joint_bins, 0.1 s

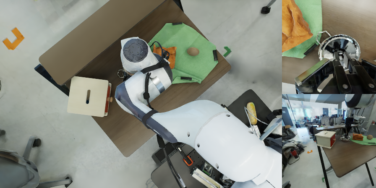R joints 14 48 -9 -86 10 135 -18, 712 95 70, 2 2 -100, -34 94 1, 17. Camera 564 174 1003, 6 -5 -100, -61 -80 0

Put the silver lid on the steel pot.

128 130 128 130 128 128 128 0
